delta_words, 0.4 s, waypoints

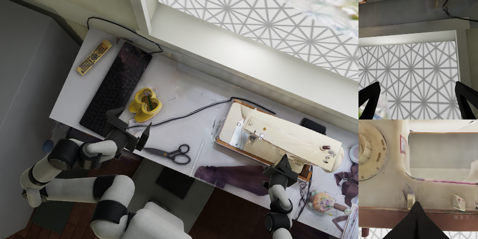R 390 1104 -38, 40 49 78, -89 1 45, 0. L -123 900 86, 42 62 66, -85 0 53, 89. Camera 1349, 1 100 9, 100 -1 0

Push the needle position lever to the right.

R right 5 down 2 near 3 tipaway 0 L close 1
